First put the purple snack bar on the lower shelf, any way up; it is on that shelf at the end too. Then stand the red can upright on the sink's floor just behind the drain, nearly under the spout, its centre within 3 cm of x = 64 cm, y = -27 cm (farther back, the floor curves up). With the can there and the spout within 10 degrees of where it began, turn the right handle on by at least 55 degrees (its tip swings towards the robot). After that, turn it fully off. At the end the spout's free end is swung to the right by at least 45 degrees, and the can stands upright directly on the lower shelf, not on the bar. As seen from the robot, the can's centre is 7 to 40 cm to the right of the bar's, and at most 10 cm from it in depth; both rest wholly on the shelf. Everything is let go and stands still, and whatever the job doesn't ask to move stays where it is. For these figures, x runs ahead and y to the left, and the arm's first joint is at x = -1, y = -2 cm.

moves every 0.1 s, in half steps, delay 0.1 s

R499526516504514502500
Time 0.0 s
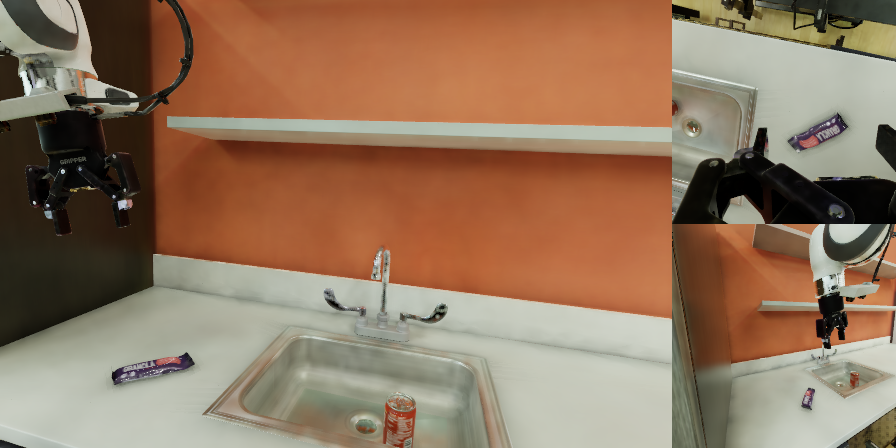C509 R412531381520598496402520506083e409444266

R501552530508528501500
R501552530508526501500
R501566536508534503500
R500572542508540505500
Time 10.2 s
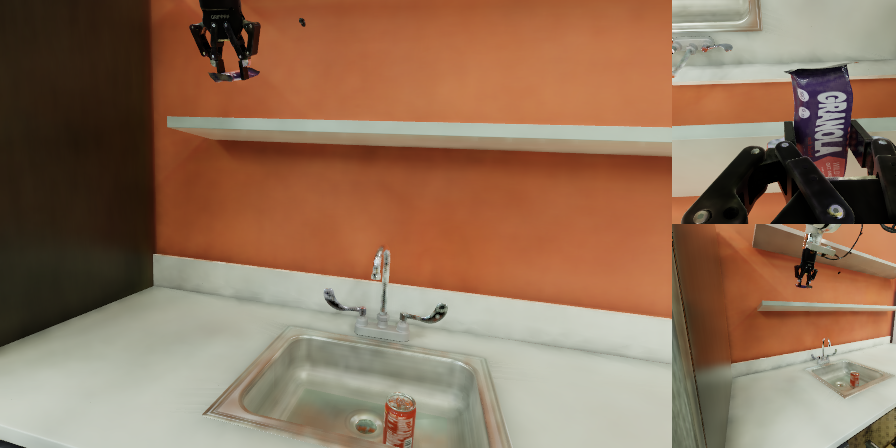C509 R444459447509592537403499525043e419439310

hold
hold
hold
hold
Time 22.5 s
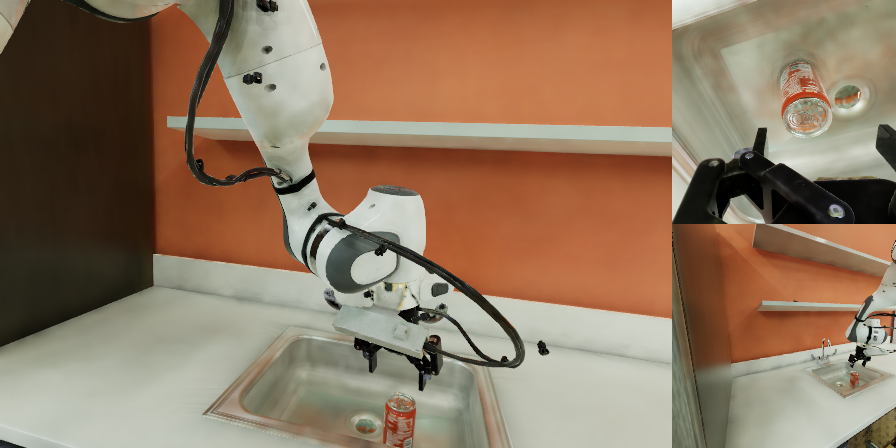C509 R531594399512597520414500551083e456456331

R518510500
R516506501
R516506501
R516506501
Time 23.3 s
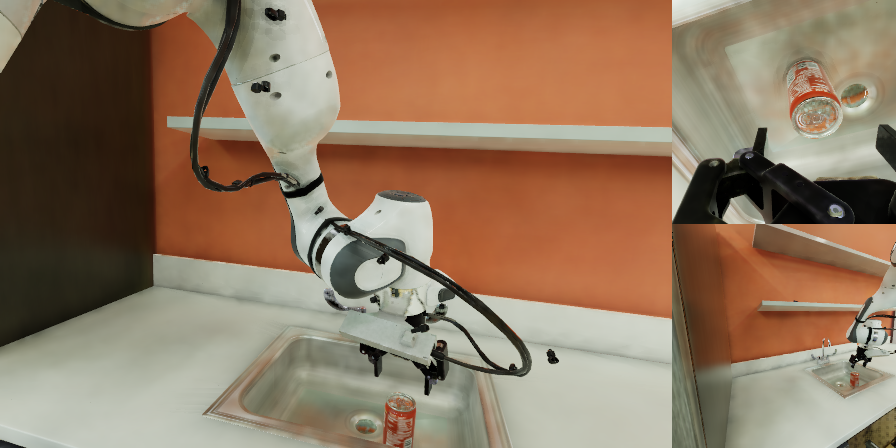C509 R533595399512597521414500551083e457458331

hold
hold
hold
hold
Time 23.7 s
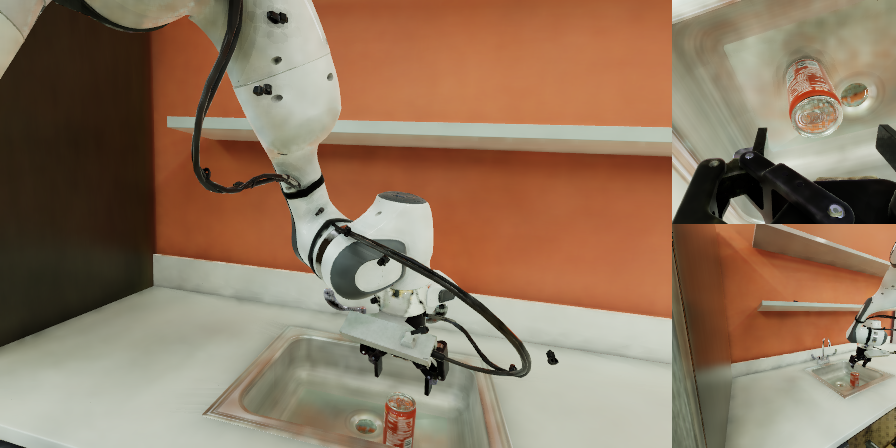C509 R533595399512597521414500551083e458458332

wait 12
R500526504
R501556512
R501556512
R504578520
R508588525
R512572525
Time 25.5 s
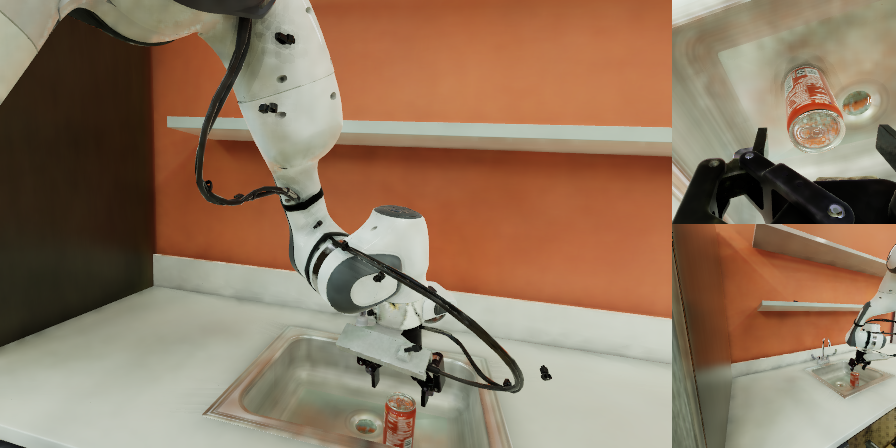C509 R532602400512597520414500551083e460461334

R514568525
R514562525
R516554527
R516550527
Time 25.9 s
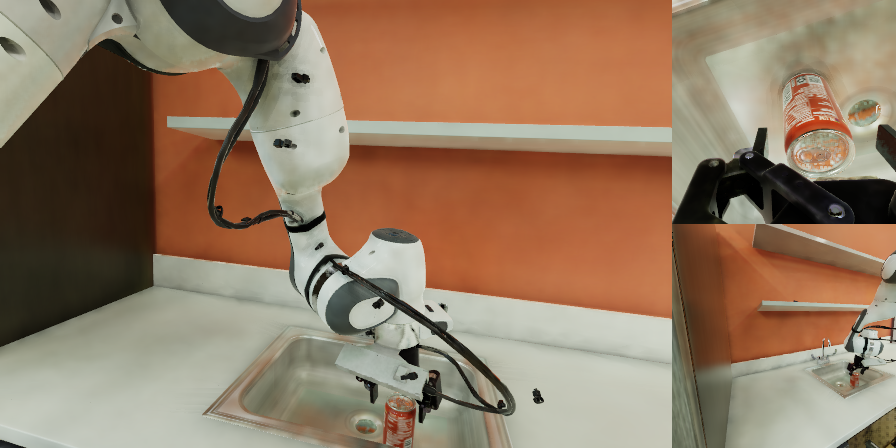C509 R532611402512597520414500551083e464467338

R516538521
R514526517
R509518513500500500460
R507512511500500500460
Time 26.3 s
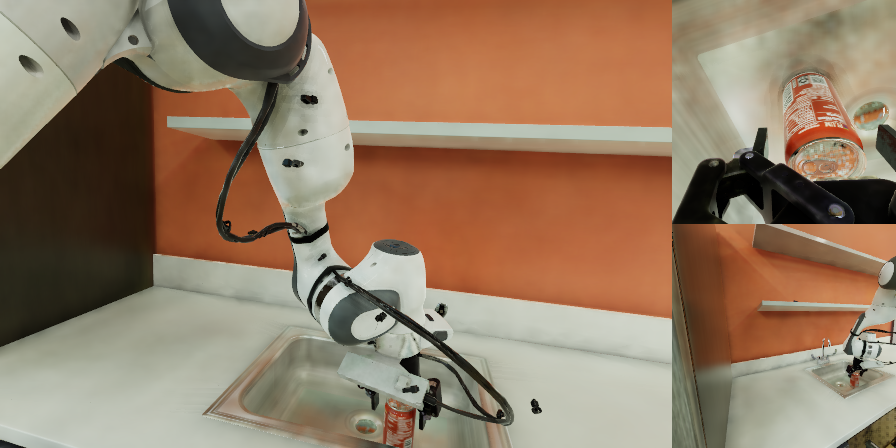C509 R534615403512597520414500551082e466470340

R507510509500500500460
R505512508500500500460
R503512508500500502460
R501512506500500502460
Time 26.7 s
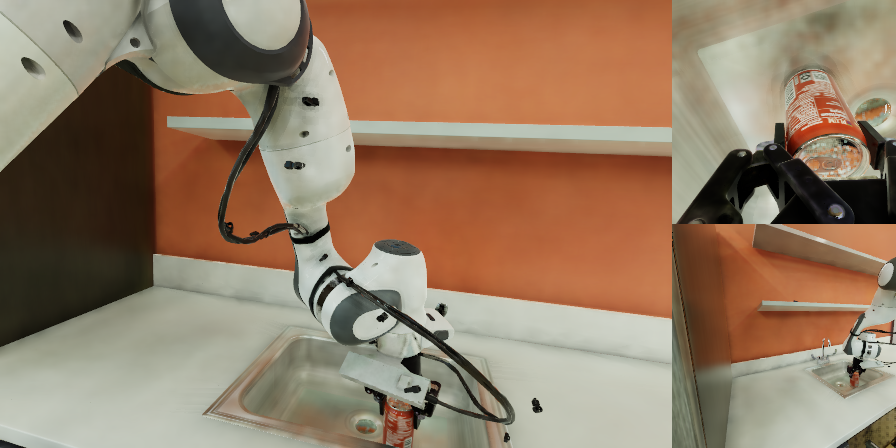C509 R534615404513597521414500551057e466471340

R500512504500500502460
R500512502500500502460
R498512502
R498512502
R498512502
R498512502
R498484498
R495456494
R495456494
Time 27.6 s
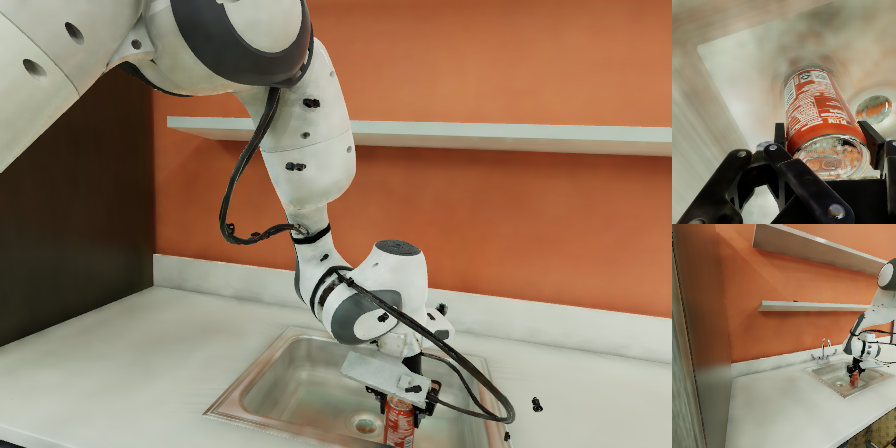C509 R535614405513597521414500551057e466471340

R495456494
R495458492
R495462492
R495468490
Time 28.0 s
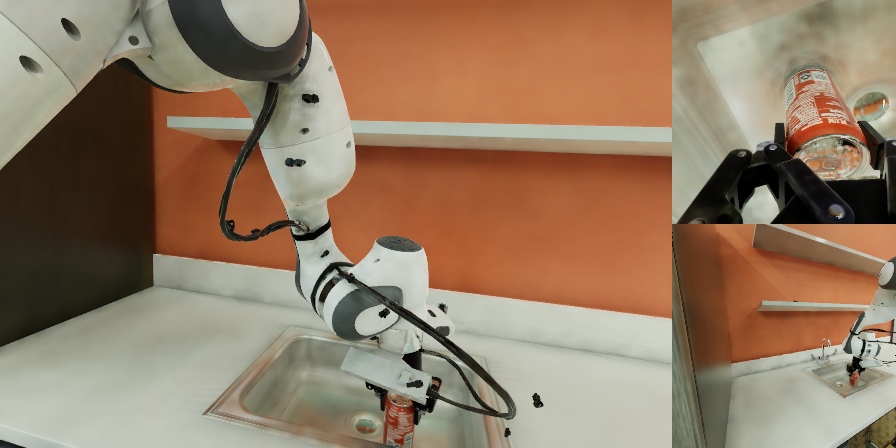C509 R535613405512597521414500551057e466470340

R495476488
R493488489
R493498491
R496504496
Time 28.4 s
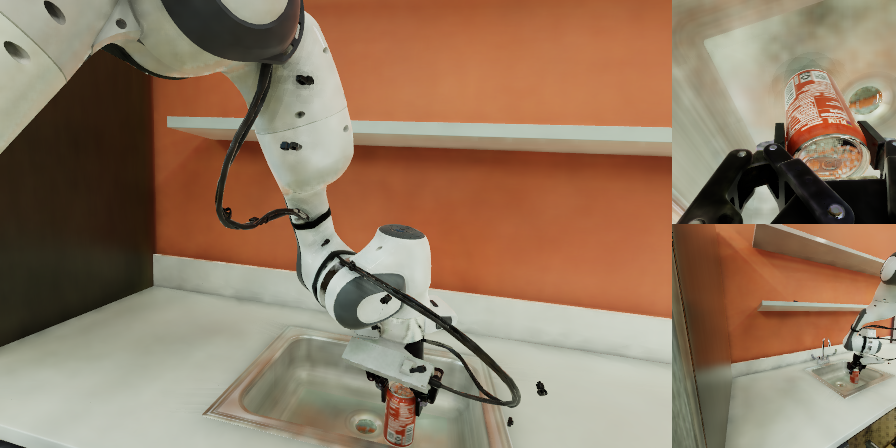C509 R534608404512597521414499551057e464467338

R498506500
R502504504
R504502504
R505502506
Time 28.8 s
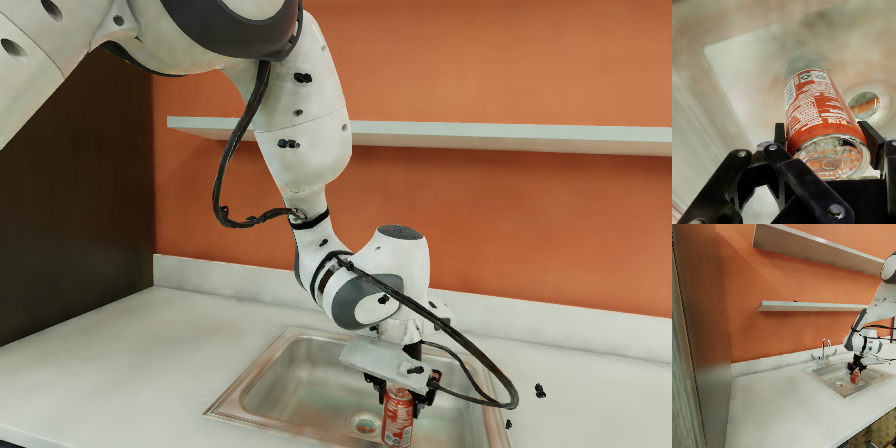C509 R533609403511597520414499551057e464467338

R505502506
R505502506
R505502506
R505502506
R505502506
R505502506
R505502506
R504502504
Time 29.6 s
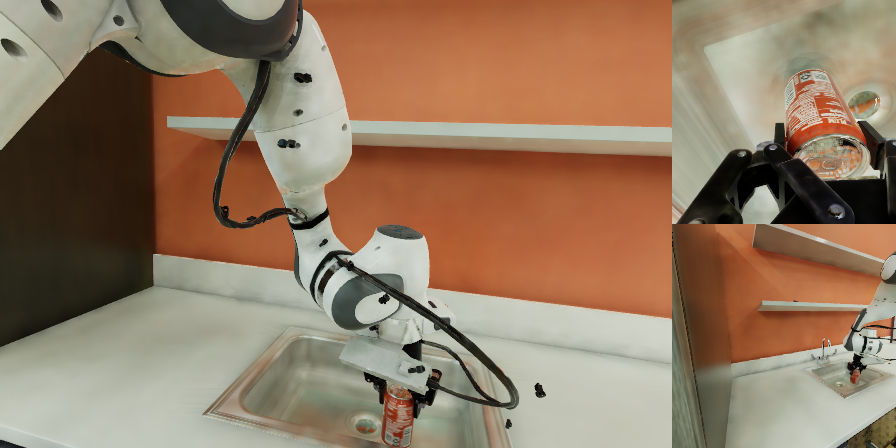C509 R534609403511597521414499551057e464467338

R502504504
R502504502
R502506502
R502504502
R500504502
hold
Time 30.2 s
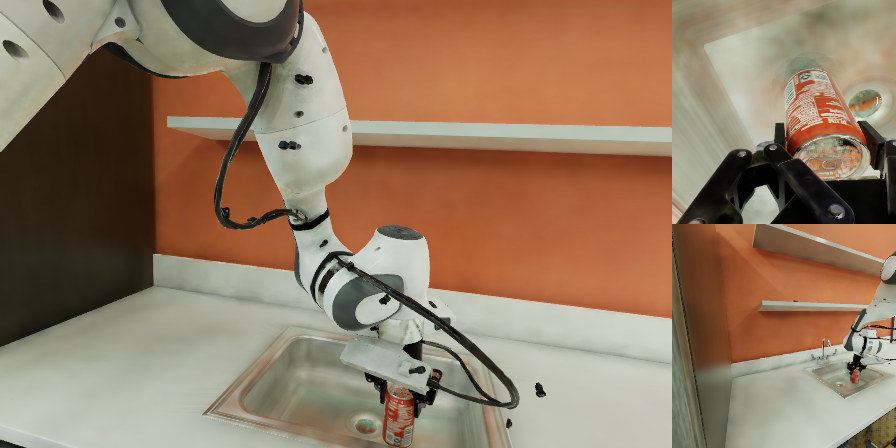C509 R534609404512597521414500551057e464467338

hold
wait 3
R490498527
R481496556
R478496566
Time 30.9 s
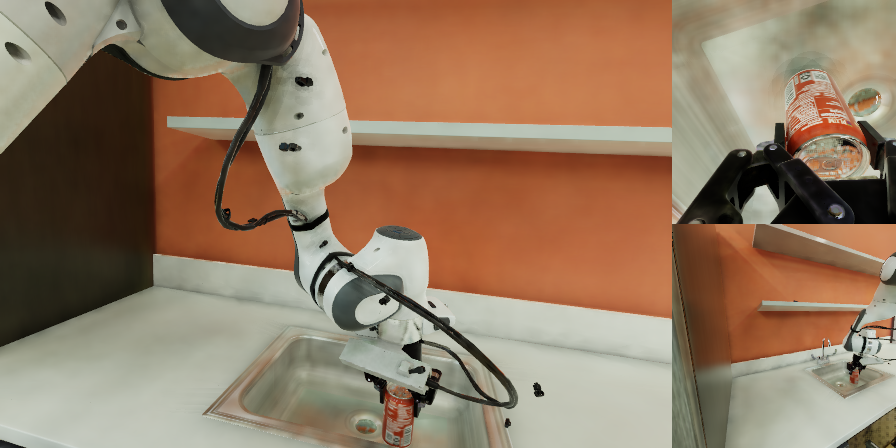C509 R534609406512597521414500551057e464468339

R473498577
R473500579
R480502566
R482502566
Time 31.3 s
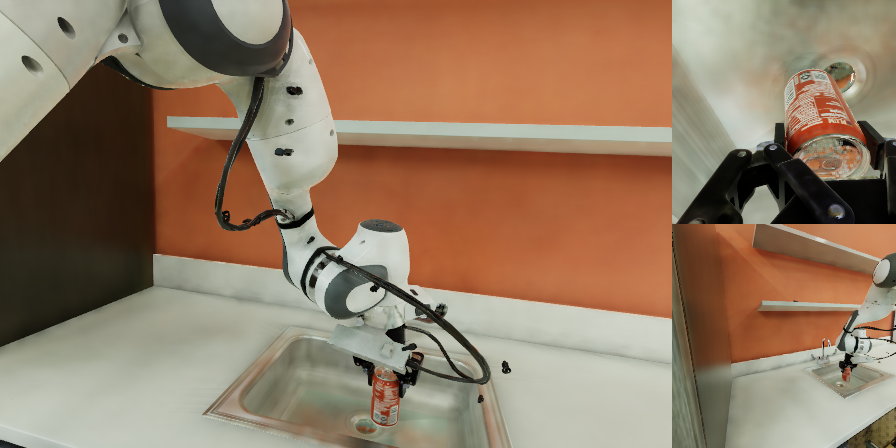C509 R529608418513597522414500551057e460469344

R485504560
R487504553
R491504539
R494514529494500503490
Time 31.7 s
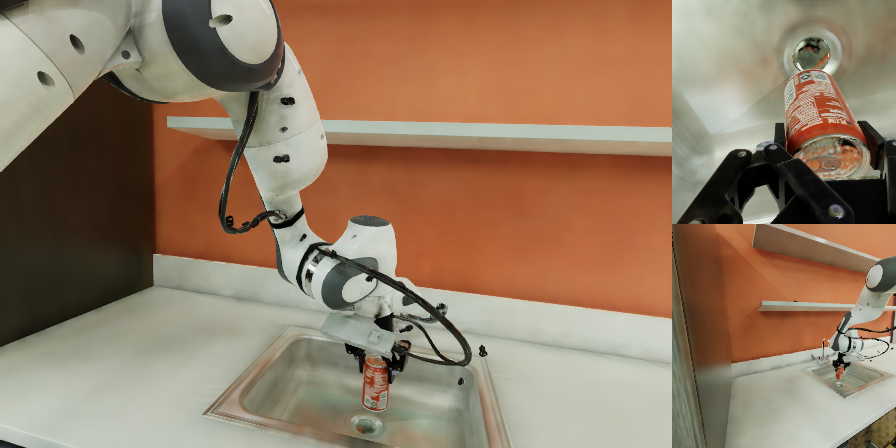C509 R526608428513596523414500551057e458472349

R496520520494500503490
R497522514494500503490
R499520510
R500518504
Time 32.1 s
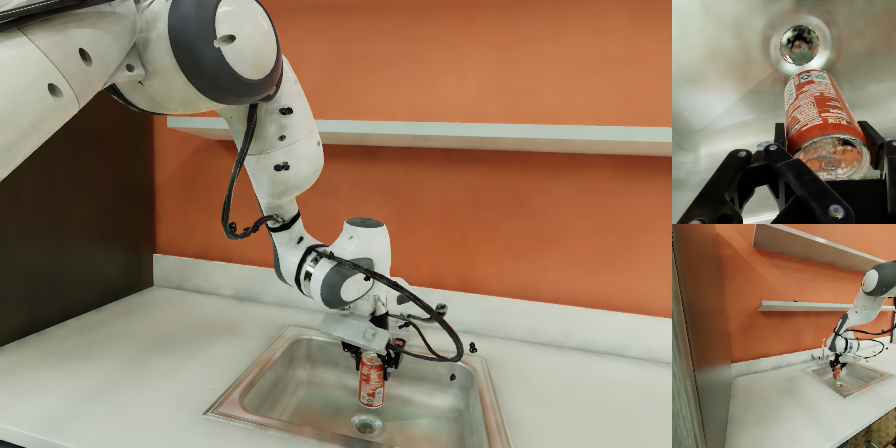C509 R524610433513597522414500551057e457475351

R502518500
R504520496
R501522494
R501522494
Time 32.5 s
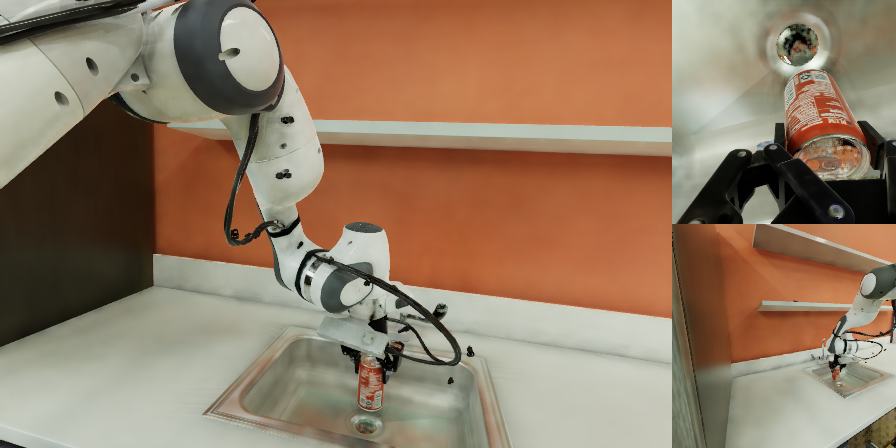C509 R524612433513597522414500551057e458477353

R502516496
R504508498
R504504498498500502526
R504500498498500502526
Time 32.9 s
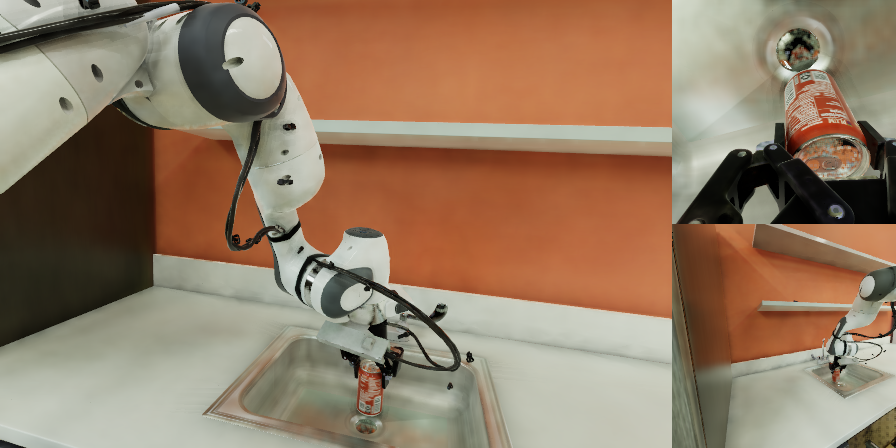C509 R524614433513597521414500551057e458478353

R502500496498500502526
R501502494498500502519
R499506490496500502510
R497506490
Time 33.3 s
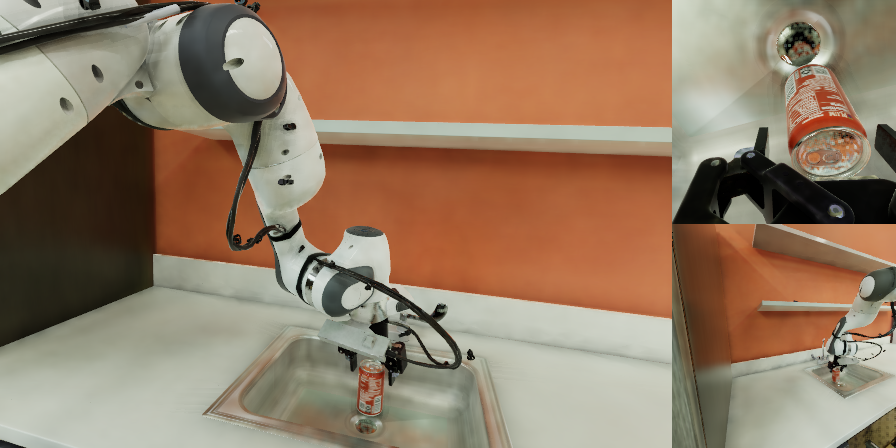C509 R525614434513597522414500551083e458478353

R497506492
R498504496
hold
hold
